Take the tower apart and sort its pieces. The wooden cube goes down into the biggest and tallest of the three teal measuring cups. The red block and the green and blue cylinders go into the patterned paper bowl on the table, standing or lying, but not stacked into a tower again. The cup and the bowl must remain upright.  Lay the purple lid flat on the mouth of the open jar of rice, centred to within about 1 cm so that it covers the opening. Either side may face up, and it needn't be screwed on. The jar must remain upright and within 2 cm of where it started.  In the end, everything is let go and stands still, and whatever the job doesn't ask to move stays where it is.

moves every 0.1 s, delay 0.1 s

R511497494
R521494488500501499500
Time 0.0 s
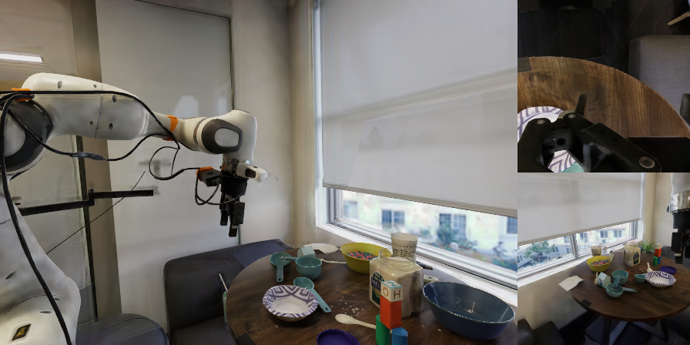C504 R474562433483598502460491591088e394494355

R541494477500502498495
R559493469499502497495
R573495463499502496492
R580497461499502496500
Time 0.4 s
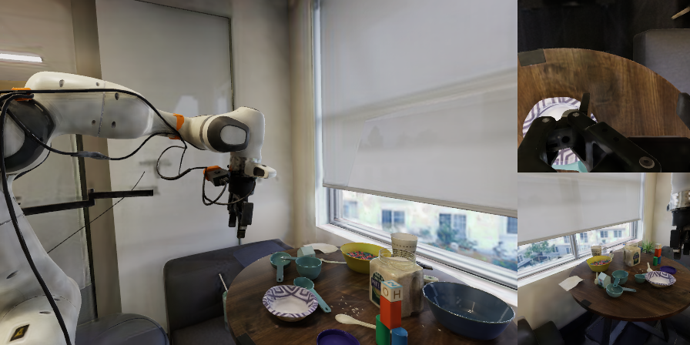C504 R483561427484599503463491592082e396494356

R583499461499502496493
R583499462499502496500
R584499462498502496493
R584499462498502495500
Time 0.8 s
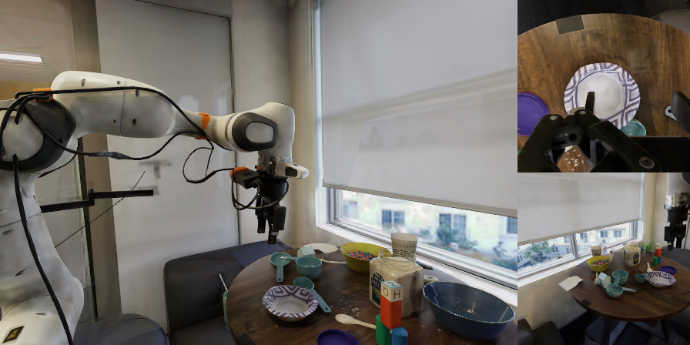C504 R505562414488599503467493594074e406495359

R584499462498502495493
R584500462498502495500
R585500461498502495492
R585501461498502495500
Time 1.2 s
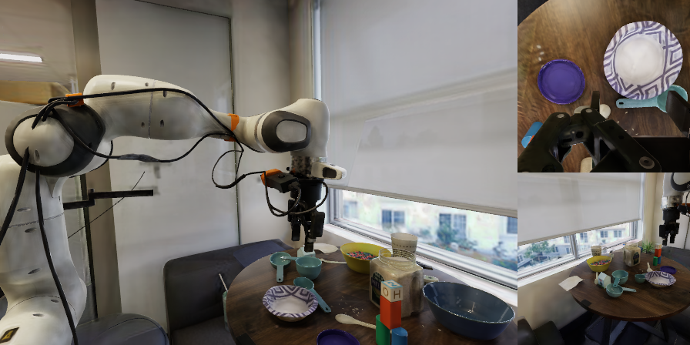C504 R527562403492600503470495595066e419497362

R586501461498501495500
R586502460498501496500
R580503464497501496500
R573504467498501497500
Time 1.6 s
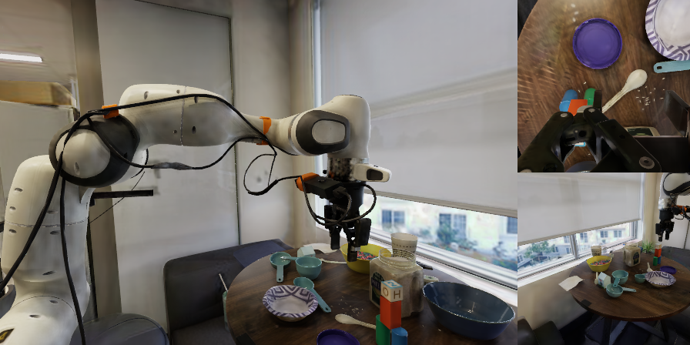C504 R549564391497600502473497596062e434502364

R558505475498501498500
R545505481
R528501489
R516497495
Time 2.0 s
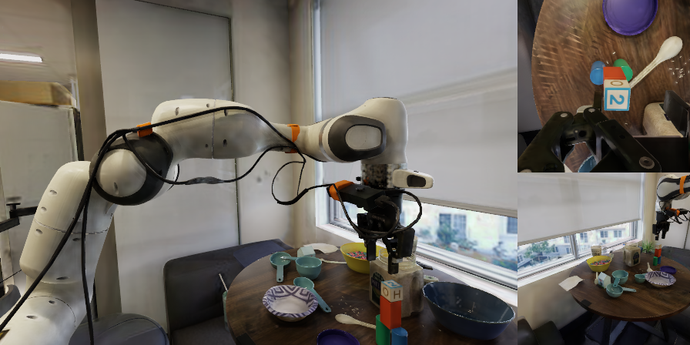C504 R565567383500600500476500597062e447509365

R508494498
R504493499
R502493498
R502495498
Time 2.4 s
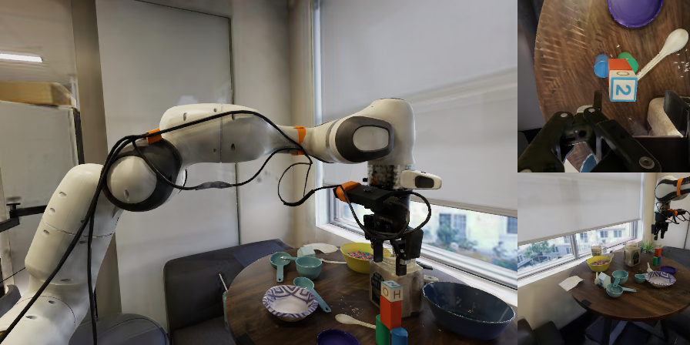C504 R568567383500600500475500597062e450512366

R502497498
R502499498
hold
hold
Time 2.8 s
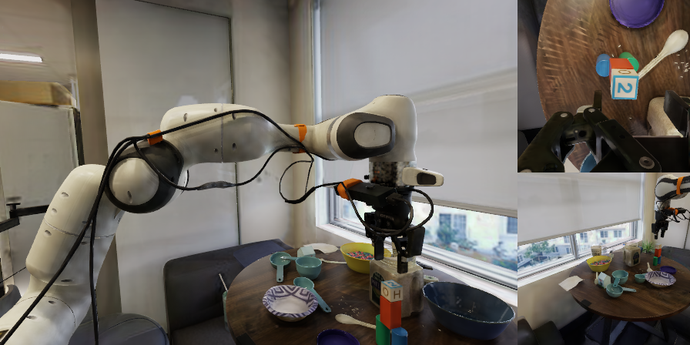C504 R568566382499600500474500597062e451512366

hold
R499500502
R499499502
hold
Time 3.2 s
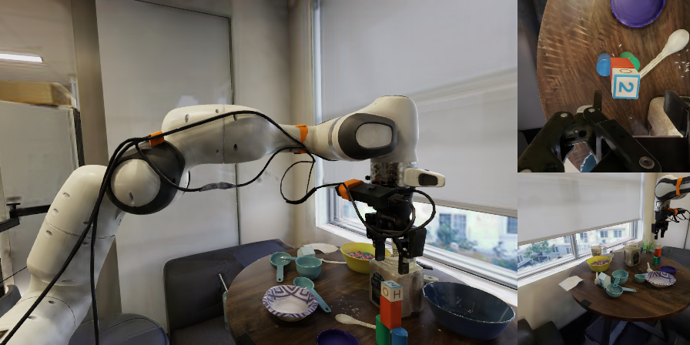C504 R568566382499600500474500597062e451513366

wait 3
R500511499500502499500
R502521499500503499500
R502532499500504499500
R502539500500504499500
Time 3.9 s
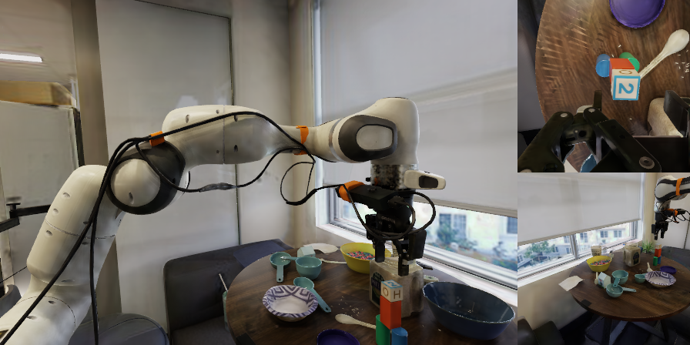C504 R568568382499600500475499597062e451513366

R501536501500504499500
R500531502500504498500
R500519502500504498500
R500510502500503498500
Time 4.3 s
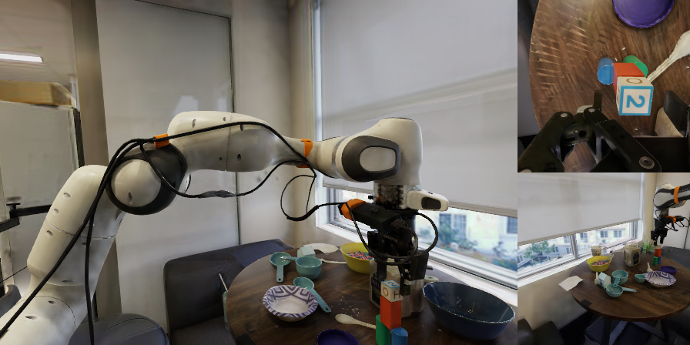C504 R569578382498600500475499597062e452513366

R499504503500503498500
R500502503500503497500
R500502503500503497460
R499502503500503498460
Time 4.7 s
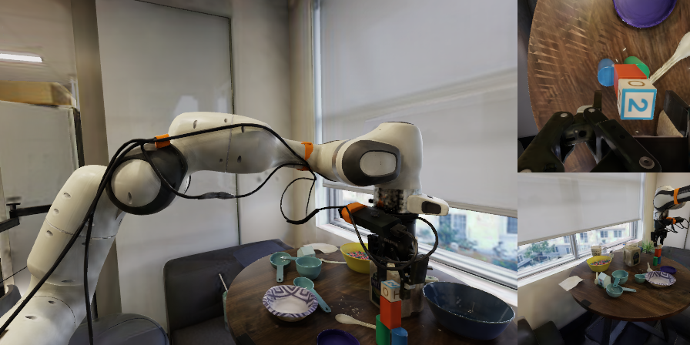C504 R569579381498600500476499597061e452513366

R497502503500503499460
R496500502500502499460
R497499501500501499462
R497499500500500499469
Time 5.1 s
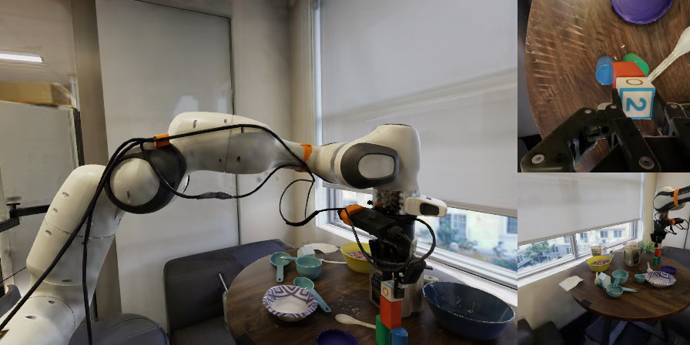C504 R569580382499600500478499598031e451512366

R498499499499500500470
R500500499499500500470
hold
R502501498
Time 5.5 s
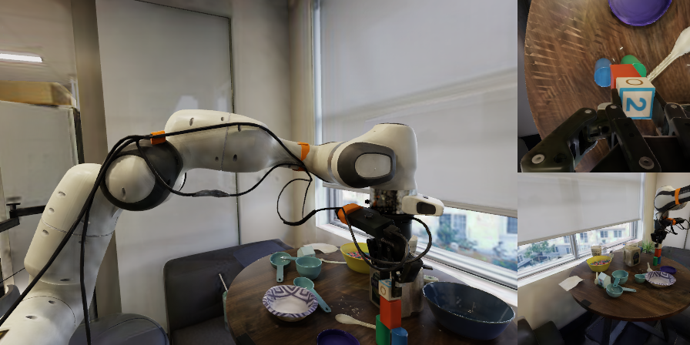C504 R568580383500600501478499598031e449511366

R502501498
R502500498
R500491504
R498483509499498500490
R491483530499495500490
R483486549499491501490
R476494566499489501490
R471500575498487502490
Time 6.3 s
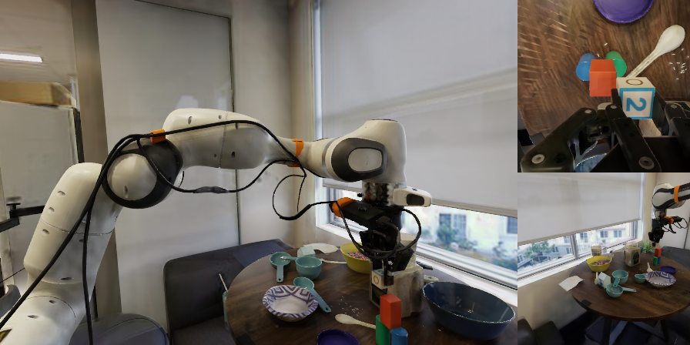C504 R567577392501600501473499596031e448511368

R469505575498487502490
R469508573498486501490
R470509570498486501490
R472509569498486500490
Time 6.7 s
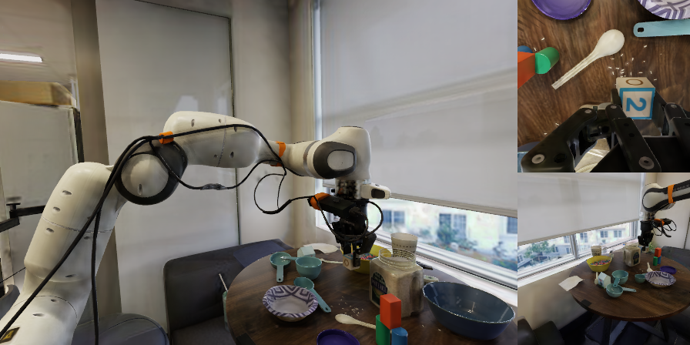C504 R559578414500600501462499592031e446510373

R475510570499487499490
R477512572499487499490
R479515572499487499490
R482518572499487499490
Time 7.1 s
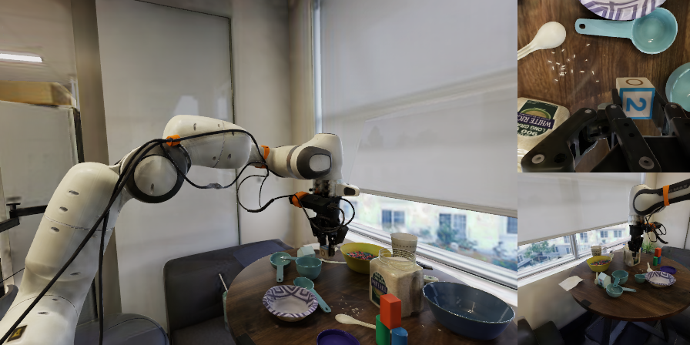C504 R547580440499600501447499585031e444511380

R487520566499488499490
R492520560499489499490
R498521545499491499490
R503521533500493499490
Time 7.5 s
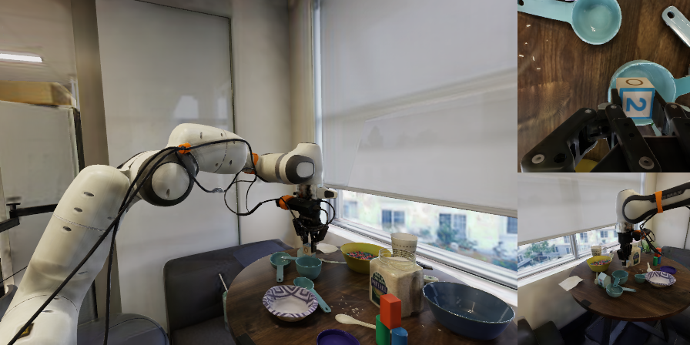C504 R539586460499600500437499577031e444514386

R508514518500496499490
R511507508
R511501503
R511498502
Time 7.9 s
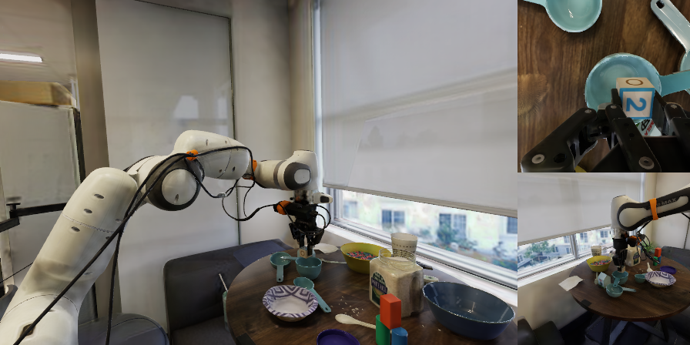C504 R538591466499600500434500575031e445516389

R510498502
R509499501
R508501501
R505502501
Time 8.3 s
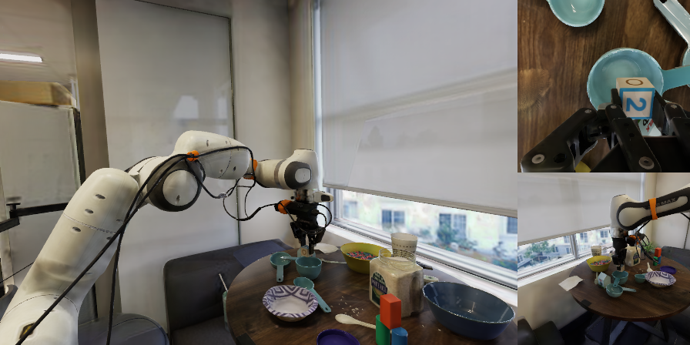C504 R539590466501600500434500575031e446517390

R502501500
hold
R498499499
R497498498
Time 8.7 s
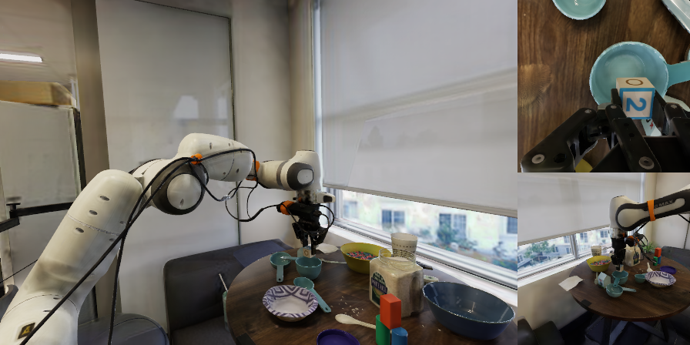C504 R541591466501600500434500575031e447518390

R497499498
R498499499
R498500499
hold
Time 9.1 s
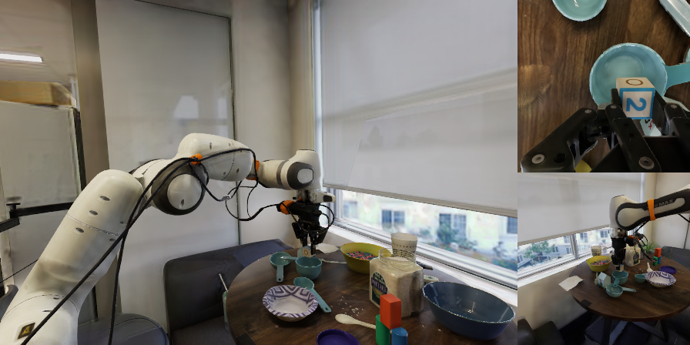C504 R541591466500600500433500574031e447518390

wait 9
R497509499
R496518499
R496529499
R499537500
R500538501
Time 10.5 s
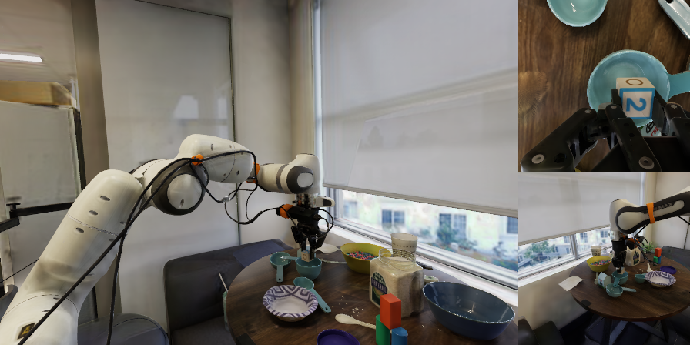C504 R539596466499600499433500574031e447518390

R502537501
R504530501
R505524502
R507516502
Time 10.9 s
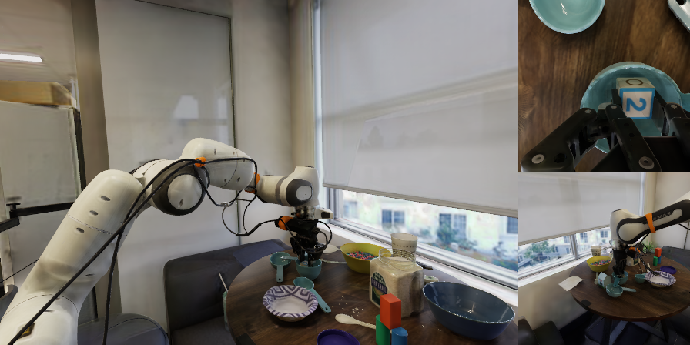C504 R538605466498600499432500574031e448519390

R507509502
R508505502
R508504502
R508504502501501498514
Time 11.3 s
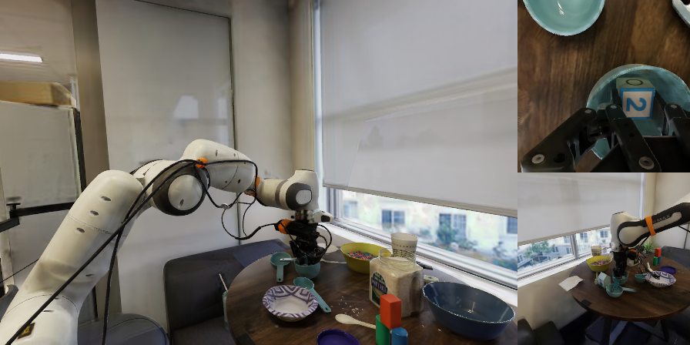C504 R538608465498600499432500574031e448519390

R508504502501501498511
R506504502501501499511
R504504501
R503503501
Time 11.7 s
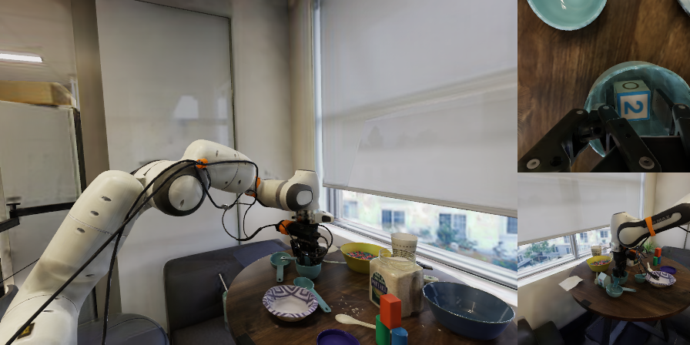C504 R539608466500600500433500574042e448519390

R501501501
hold
hold
R500498501
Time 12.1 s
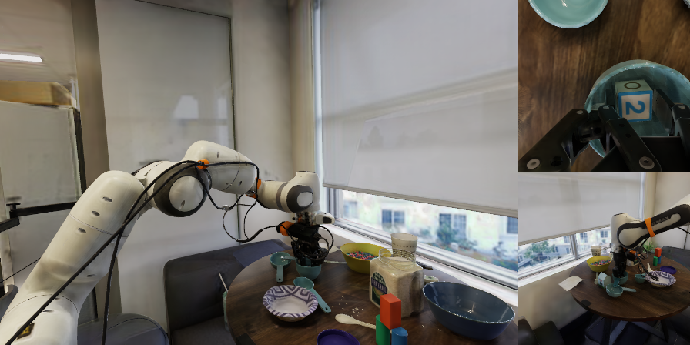C504 R539609466500600500433500574042e448519390

R500498501
R500498501
R500486501
R500473501
R500452496500503500500
R499436490499504501500
R503433470499508502504
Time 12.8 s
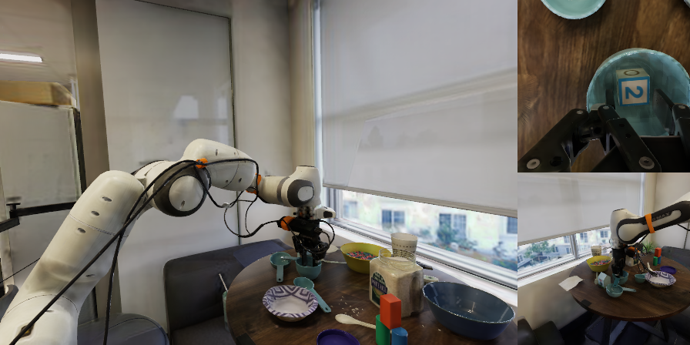C504 R541602466501600501433500575042e448519390

R508437452499511502500
R514451434500513502507
R516464425500514503500
R515476422501515504507
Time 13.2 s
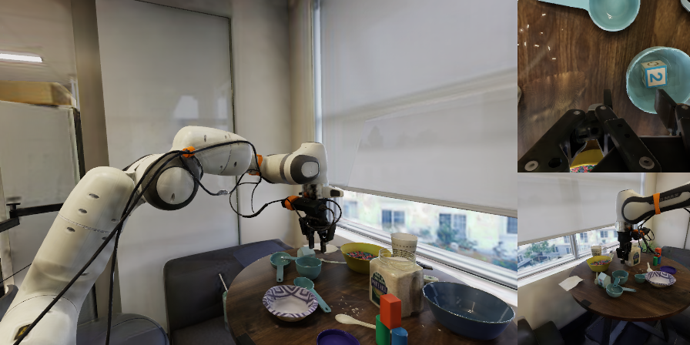C504 R547584453503600499441503581048e446515385

R512483422501514504500
R510488423502514504506
R508490424502513504500
R507491424502513504506
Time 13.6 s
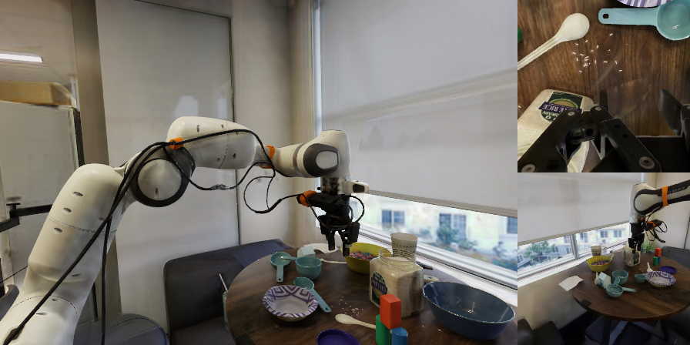C504 R557578428503600498455503589055e446512378

R507491424502512504500
R508492426503511504500
R509493427503511504500
R508495434503510504500
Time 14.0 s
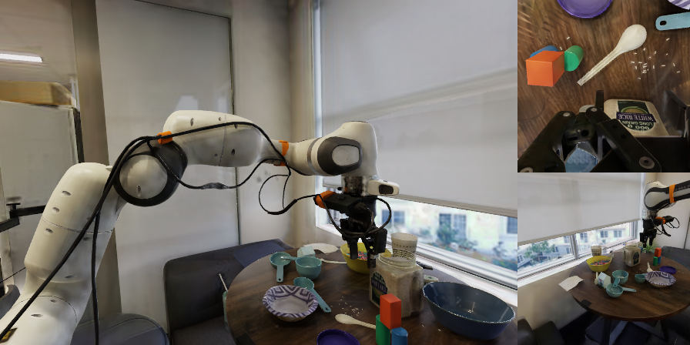C504 R564575404503600497470504595059e447511371

R508495442503508503500
R506498458504506503500
R504501471504504503500
R501503487503501503500
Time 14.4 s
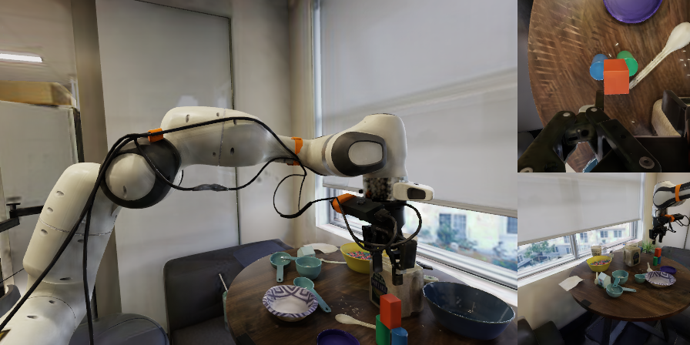C504 R568574384502600497481503598059e448511366

R499503498503499503500
R498502504503498503500
R497501506503498503500
R497500506503498503500
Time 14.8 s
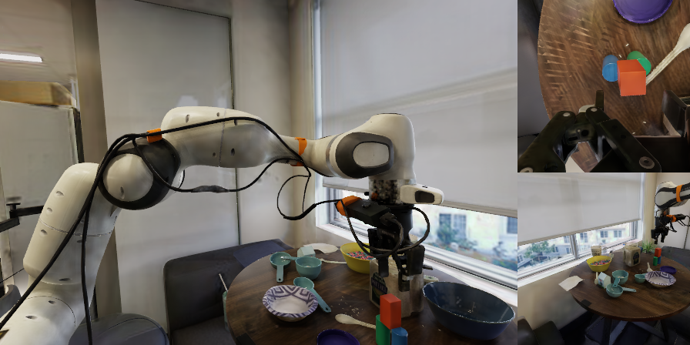C504 R569575381502600497483503599059e449511365

R497500506503498503500
R498500504502498502500
hold
hold
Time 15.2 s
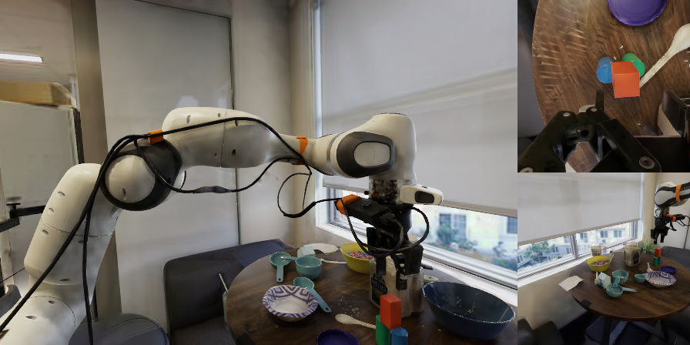C504 R568575382500600499482501598059e449511366

hold
hold
hold
hold
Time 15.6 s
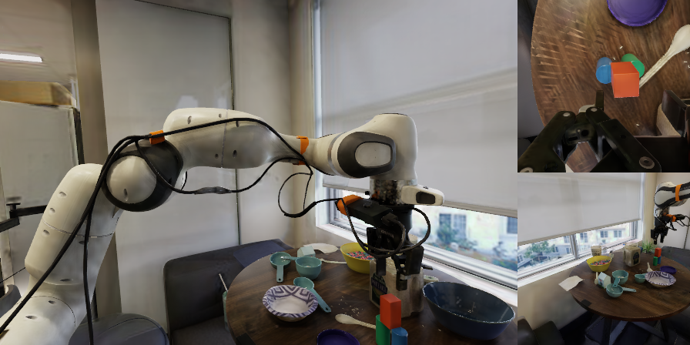C504 R568575382500600500481500598059e450512366

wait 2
R499511500500497500500
R499522500500495500500
R499533500500495500500
R500540500501497499500
R500537500
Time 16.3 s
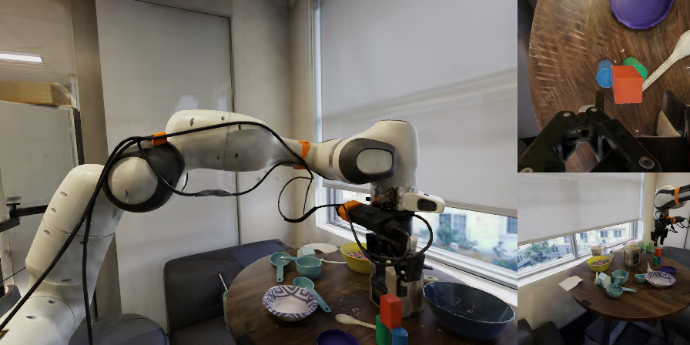C504 R568580382498600499478500597059e450512366

R499531501
R499519501
R499509502
R499504502
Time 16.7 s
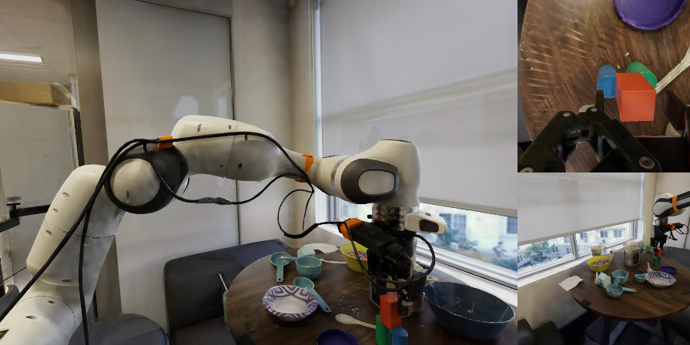C504 R568588381498600500477500597059e451513366

R499502502
R499502502500499498460
R499502502500499498460
R498501502500499498460
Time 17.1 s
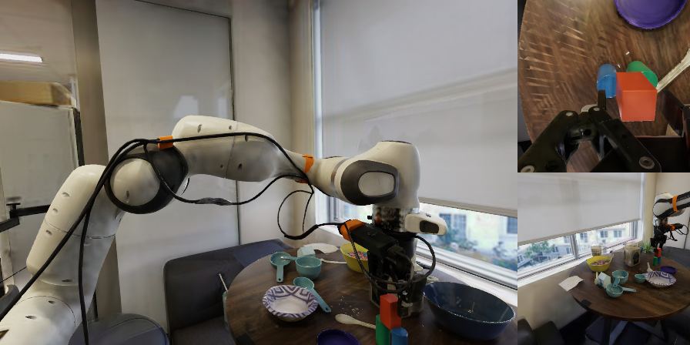C504 R569589382498600500477500597051e451513366

R497500501500499499460
R496499500500500499465
R496498499500500500471
R497498499500500500471
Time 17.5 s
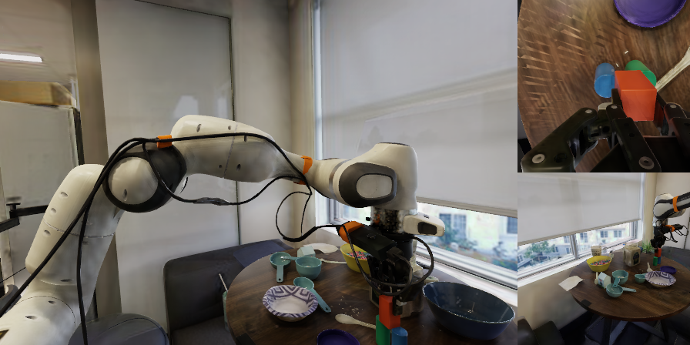C504 R569589382499600500476500597030e450512366

R499498499500500500471
hold
hold
hold
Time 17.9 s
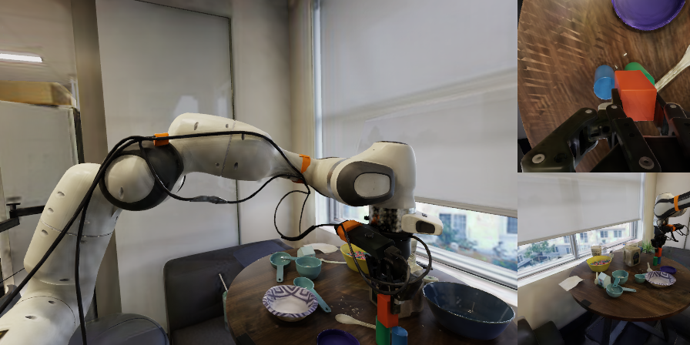C504 R568589382500600501476499597030e449511365

hold
R500489500499501500490
R499477501
R484469511499509500490
R468464521499515501490
R448471533499522501490
R434480541499526502490
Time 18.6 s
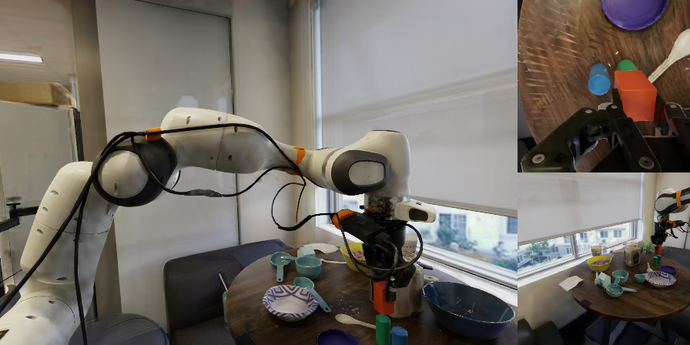C504 R566583384501600501481499598030e447509365

R424491543498528502490
R421498541497529502490
R423502538497529500490
R425504536497530499490
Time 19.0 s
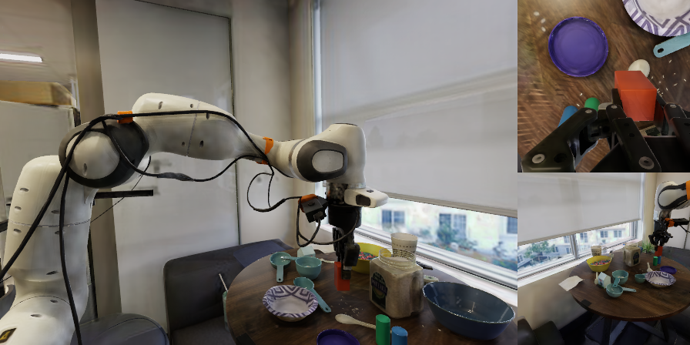C504 R546578400499600502508498600030e431501365

R428507535498530499490
R430509534498529499490
R440516528498527499490
R450522522498524498490
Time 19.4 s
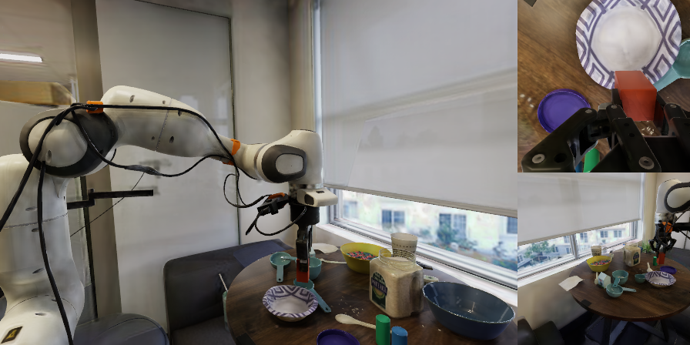C504 R525580413498600501534499594030e418496363

R467526512498520498490
R480528504498517498490
R492519499499512499490
R498509497499508499490
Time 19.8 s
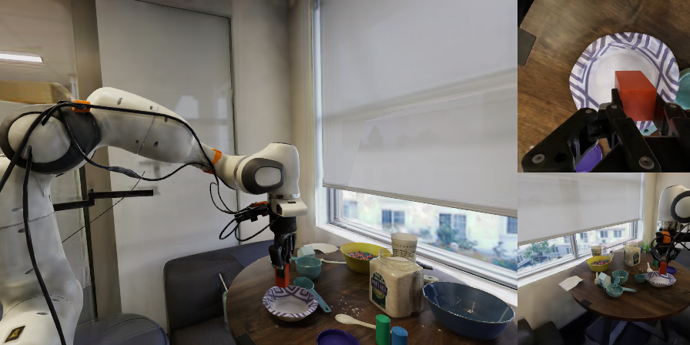C504 R513587419499600501549500587030e411495362

R502501497499506499490
R503497498499505499490
R503496498499504499490
R503496498499504499490
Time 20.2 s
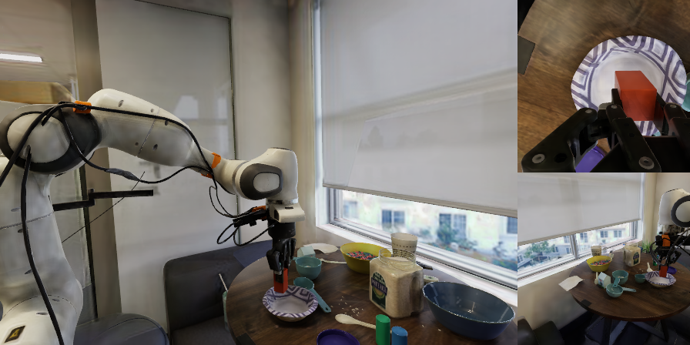C504 R513590419499600501552500585030e411495362

R503497498499503499490
R502498499
R502499500
hold
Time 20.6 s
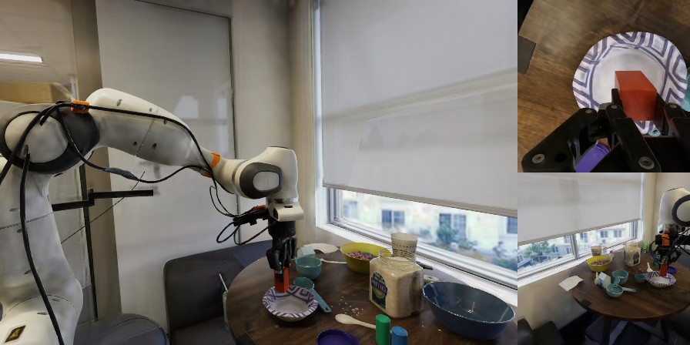C504 R513589418500600500555500584030e410495361

hold
hold
hold
hold
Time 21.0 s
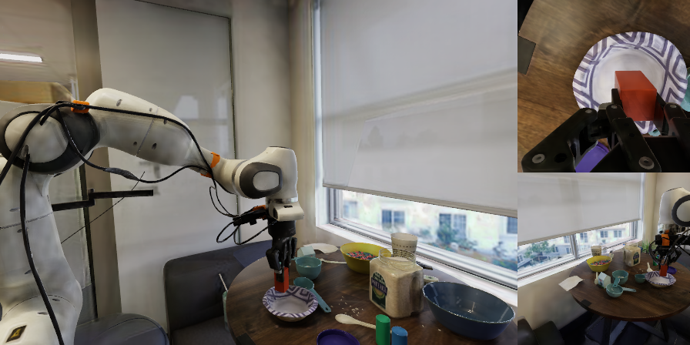C504 R513589418500600500555500584030e411495361

R503510500
R504521499
R504533499
R502542499
R500540499
R499534499
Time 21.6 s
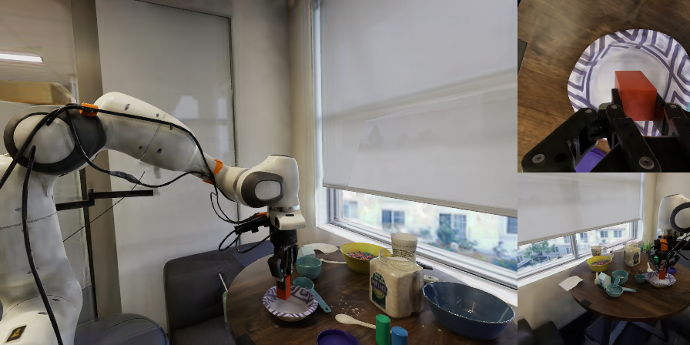C504 R514596418500600500555500583030e413495362

R499522499
R499512499
R499506499
R499504499
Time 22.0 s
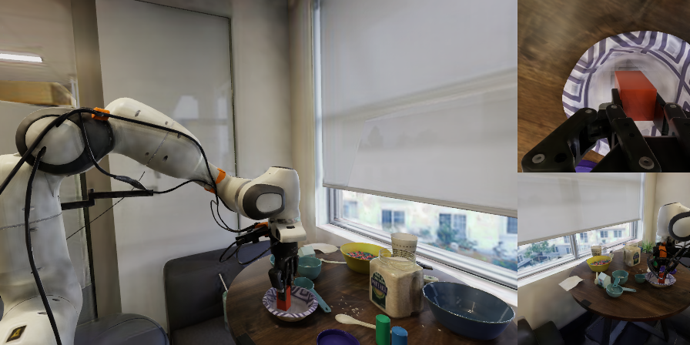C504 R514602418499600500555500584030e415496364

R499504498500500500514
R499504498500500500514
R499503498500500500514
R500502499500500500506
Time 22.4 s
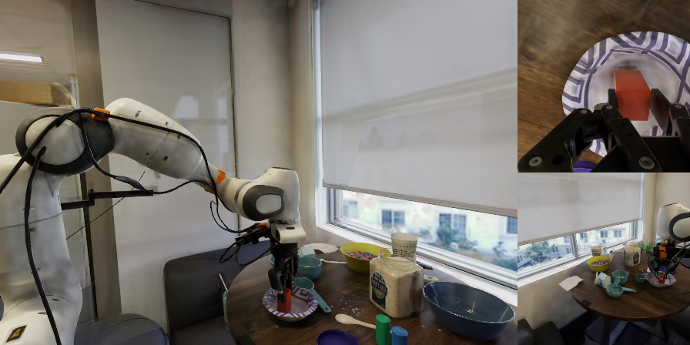C504 R514603418500600500555500584041e415496364

hold
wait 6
R500487500
R500474500
R511460492
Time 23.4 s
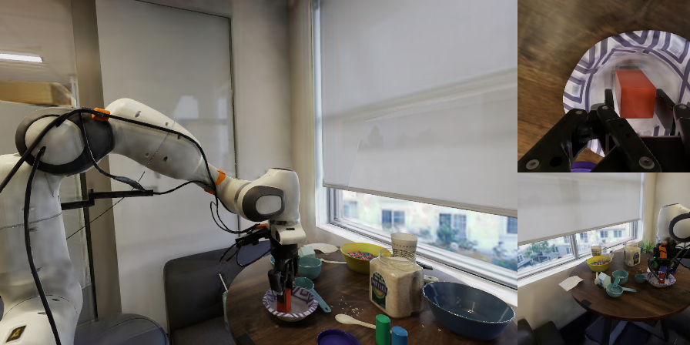C504 R514603418500600500555500583043e415496364

R520449483
R537454468499501501506
R550465458500501502506
R560479452499501503508
